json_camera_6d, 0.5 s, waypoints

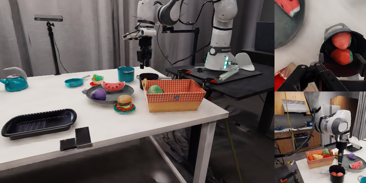R 41 -141 1021, -1 94 34, 50 -29 82, 56. Camera 392, 0 -93 -38
{"arm": {"position": [0.041, -0.141, 1.021], "rotation": [-0.867, -0.180, 0.464, 0.497, -0.294, 0.816], "gripper": 0.056}}

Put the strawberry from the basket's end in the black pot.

{"arm": {"position": [0.102, -0.160, 0.975], "rotation": [-0.341, -0.318, 0.885, 0.940, -0.130, 0.315], "gripper": 0.068}}
